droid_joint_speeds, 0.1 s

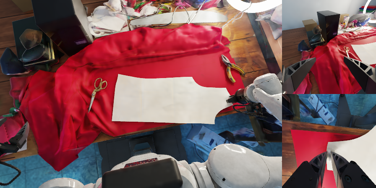R joints -43 15 2 -103 -102 -47 -10, 219 -507 28, 4 1 -100, -12 99 0, 9. L joints 131 -63 -167 -128 -16 49 -81, 256 421 276, 76 -29 -58, -36 -93 -1, 90. Camera 145 -14 869, 21 -4 -98, -19 -98 0

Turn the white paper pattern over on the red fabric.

[0.06, 0.27, 0.58, -0.57, 0.40, -0.89, 0.61, 1.00, 0.00, 0.00, 0.00, 0.00, 0.00, 0.00, 0.00, 0.00]
